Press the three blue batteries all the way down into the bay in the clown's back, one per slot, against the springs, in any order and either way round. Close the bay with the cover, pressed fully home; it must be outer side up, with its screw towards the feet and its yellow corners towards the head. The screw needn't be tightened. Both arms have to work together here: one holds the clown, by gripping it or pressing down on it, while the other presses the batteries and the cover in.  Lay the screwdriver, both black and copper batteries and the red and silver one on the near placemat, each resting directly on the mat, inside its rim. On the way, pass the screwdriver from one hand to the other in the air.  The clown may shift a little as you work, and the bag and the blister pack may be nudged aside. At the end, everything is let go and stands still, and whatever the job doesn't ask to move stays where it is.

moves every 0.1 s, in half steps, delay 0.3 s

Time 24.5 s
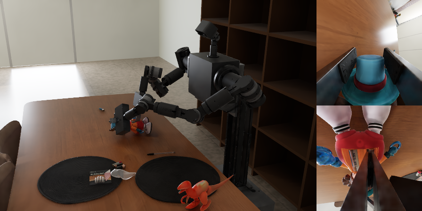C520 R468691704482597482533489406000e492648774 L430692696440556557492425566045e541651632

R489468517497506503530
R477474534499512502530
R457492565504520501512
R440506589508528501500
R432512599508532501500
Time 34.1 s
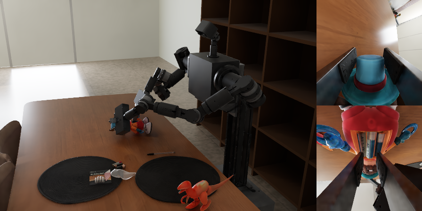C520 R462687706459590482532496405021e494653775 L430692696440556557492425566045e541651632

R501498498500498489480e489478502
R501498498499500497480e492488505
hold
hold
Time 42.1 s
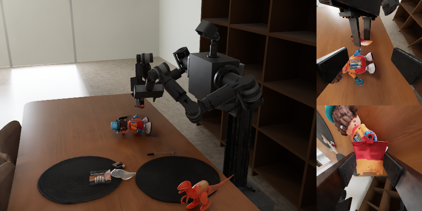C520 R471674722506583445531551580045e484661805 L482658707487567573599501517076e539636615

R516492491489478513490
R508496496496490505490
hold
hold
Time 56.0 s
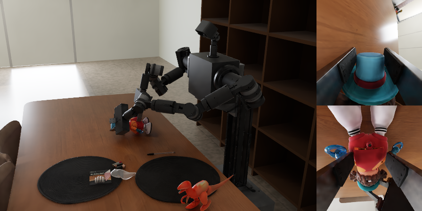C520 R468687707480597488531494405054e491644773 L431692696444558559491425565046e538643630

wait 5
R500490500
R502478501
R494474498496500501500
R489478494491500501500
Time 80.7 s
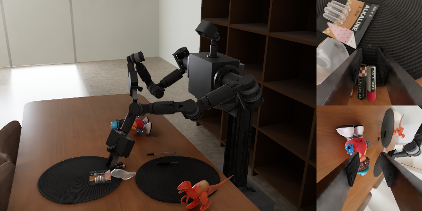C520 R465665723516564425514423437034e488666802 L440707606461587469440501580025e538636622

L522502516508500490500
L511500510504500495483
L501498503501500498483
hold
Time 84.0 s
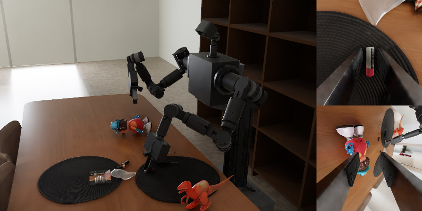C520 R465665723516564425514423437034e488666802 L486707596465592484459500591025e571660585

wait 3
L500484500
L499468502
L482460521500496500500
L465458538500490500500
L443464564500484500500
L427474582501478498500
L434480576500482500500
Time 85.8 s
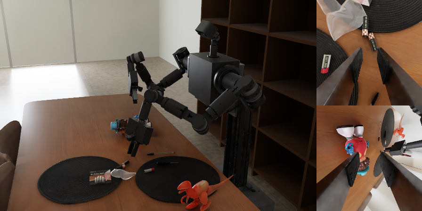C520 R465665723516564425514423437034e488666802 L465698617469593478441500581025e546649608

hold
hold
hold
hold
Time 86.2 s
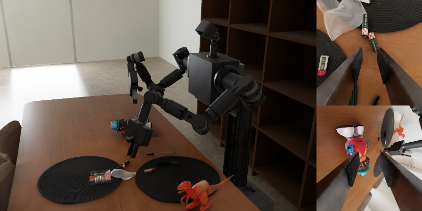C520 R465665723516564425514423437034e488666802 L465699617470593477441501581025e546650608

L492502497501488496500
L486504497504478495500
L475504497507462494500
L468506495509450493500
L472518496506468496500
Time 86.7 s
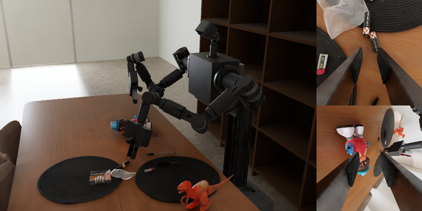C520 R465665723516564425514423437034e488666802 L464700617473593476436501577025e545648611

L481534495503486497500
L491534497
L494526498
L498514499500502500484
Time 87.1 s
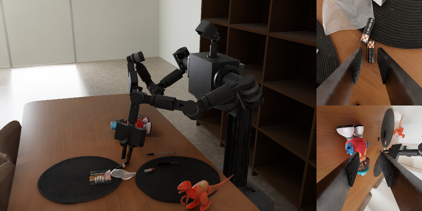C520 R465665723516564425514423437034e488666802 L458704615484595475418501557025e538637622

L500502500500502500484e502504490
hold
hold
hold
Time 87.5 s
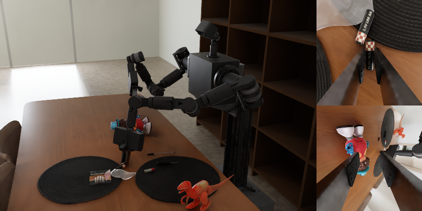C520 R465665723516564425514423437034e488666802 L457708615484596475417501556014e537634625

L502502501500500500504
hold
hold
hold
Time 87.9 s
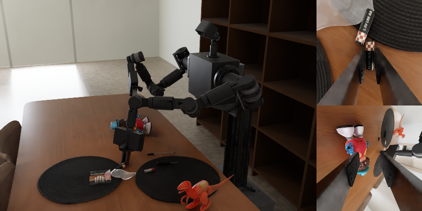C520 R465665723516564425514423437034e488666802 L457708615484596476418501557013e537634624

L503484499
L503466497
L516456485
L531448473500504500500
L556470450500522500500
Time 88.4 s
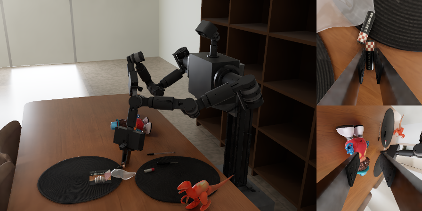C520 R465665723516564425514423437034e488666802 L458706614484596475418501557013e538635622

L577494434500534500500
L589502424500538500500
L595504420500540500500
L583510430499536497500
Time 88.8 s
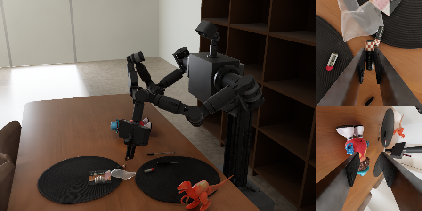C520 R465665723516564425514423437034e488666802 L466697607480595477425500566013e544642608

L568512442499532497500
L543530463500518500500
L524550481
L511540493
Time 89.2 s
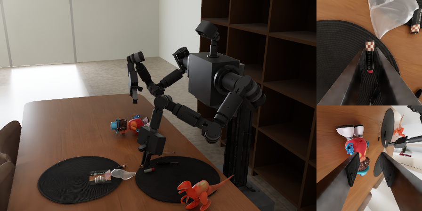C520 R465665723516564425514423437034e488666802 L485698591476596484447501585013e562652588

L503524499
L502514501
L502508501
L500502500500500500514
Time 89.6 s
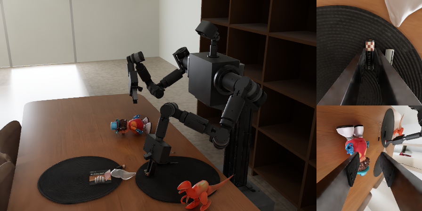C520 R465665723516564425514423437034e488666802 L489706588475596486451500587013e569656584

L500500500500500500511
hold
hold
hold
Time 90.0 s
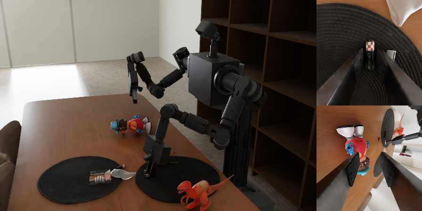C520 R465665723516564425514423437034e488666802 L489707588475596486451500587024e570657584

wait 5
L499482502
L499464502
L473458522499498502500
L449458545496496505500
L426466569495494507500
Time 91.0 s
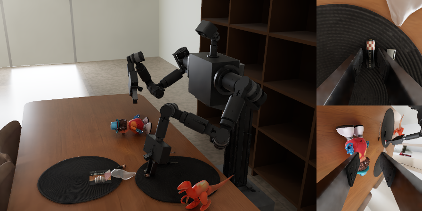C520 R465665723516564425514423437034e488666802 L490705588475596485451501587025e568656585

L408474583495494507500
L416478578497496508500
L430484564497496508500
L453498540498498506500
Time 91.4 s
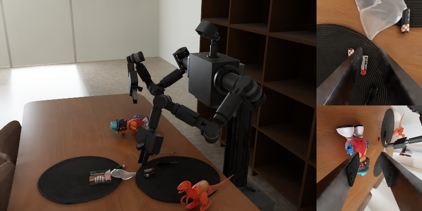C520 R465665723516564425514423437034e488666802 L477698599473595482448501585025e558651592

L473510522
L485520507
L492524499
L497514497
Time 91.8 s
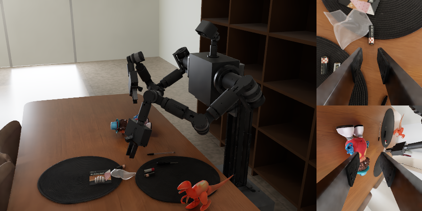C520 R465665723516564425514423437034e488666802 L464696611469593480446500584025e548647603

hold
hold
hold
L489504494505500491500
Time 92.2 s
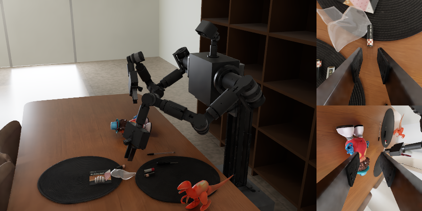C520 R465665723516564425514423437034e488666802 L462699610469593480446500584025e547647605

L479508488511500481500
L476518489512500483500
L477530492509500488500
L486530497505500493500
L494524500
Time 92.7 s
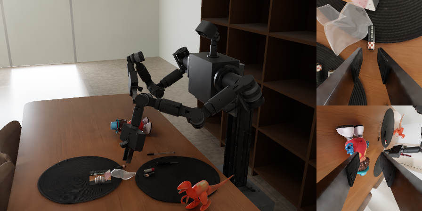C520 R465665723516564425514423437034e488666802 L460702608477596484446501584025e543640609

L496514499500500500484
L498502499500500500484
L499500502
hold
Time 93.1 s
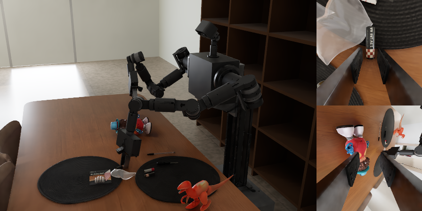C520 R465665723516564425514423437034e488666802 L457708607482597487446501584019e539633616

hold
L500500500500500500504
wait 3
L503482499
L503462497
L524454481
L541450470500502500500
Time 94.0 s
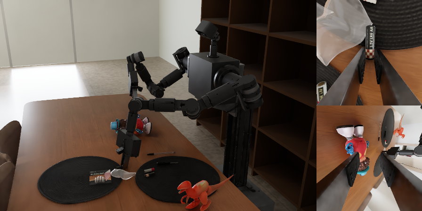C520 R465665723516564425514423437034e488666802 L457707607482597487446501584013e539633615

L568476448500508500500
L590496435500512500500
L605506423500512500500
L606506419500512500500
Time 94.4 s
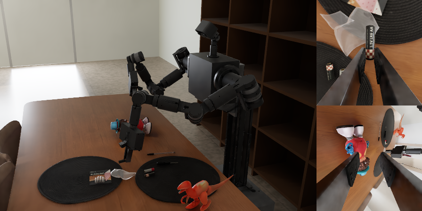C520 R465665723516564425514423437034e488666802 L463697603481597488448501586013e544637605

L596508431499512497500
L583512441499512497500
L553532460500506500500
L529550479
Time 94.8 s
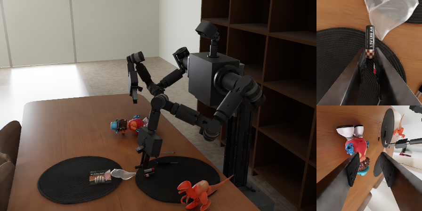C520 R465665723516564425514423437034e488666802 L485697587479597490457501590013e561648586

L514542492e518528504
L503526497e504518508
L500514500
L500508500
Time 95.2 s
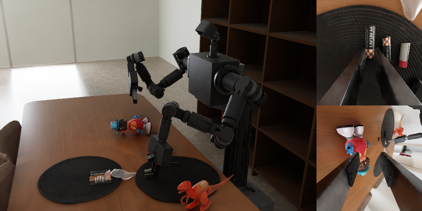C520 R465665723516564425514423437034e488666802 L495705581479597491461501592013e572653580

L500504500500500500514
L500500500500500500511
hold
hold
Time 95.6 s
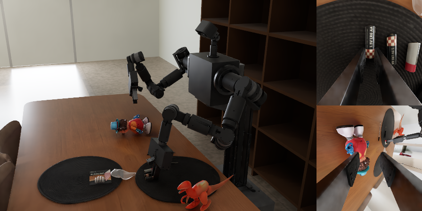C520 R465665723516564425514423437034e488666802 L495707580479597491461500592018e573655580

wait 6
L500488500
L500476500
L504452501
L508432503
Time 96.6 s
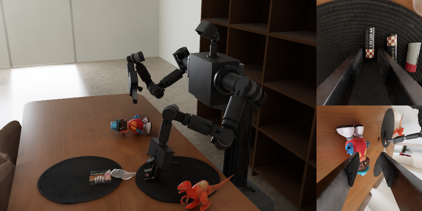C520 R465665723516564425514423437034e488666802 L495707580479597490461501592025e573655580

L508426503
L509426503
L505446504
L504466501
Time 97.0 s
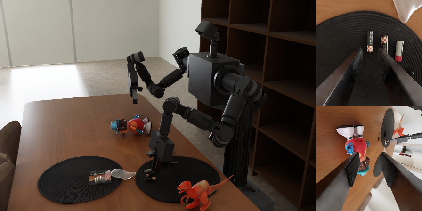C520 R465665723516564425514423437034e488666802 L496696581480597491461501592025e571651579

L502484501
L500496500
hold
hold
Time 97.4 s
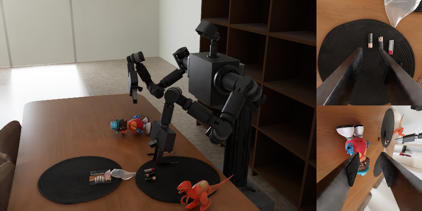C520 R465665723516564425514423437034e488666802 L498686581480597490461501592025e569646579

hold
hold
hold
hold
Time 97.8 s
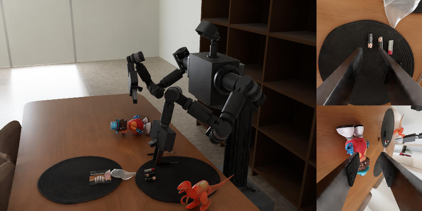C520 R465665723516564425514423437034e488666802 L497686581479597490461501592025e569646578

hold
hold
hold
hold
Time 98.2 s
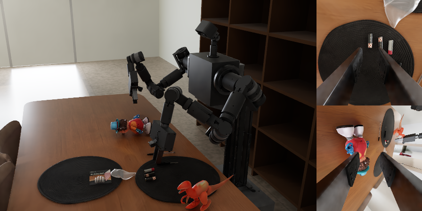C520 R465665723516564425514423437034e488666802 L497686581479597490461501592025e569646578

hold
hold
hold
hold
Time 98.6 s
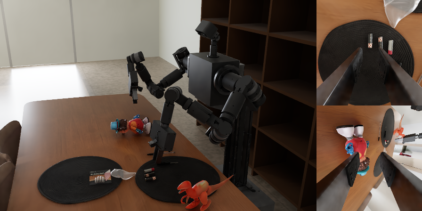C520 R465665723516564425514423437034e488666802 L497686581479597490461501592025e569646578

done
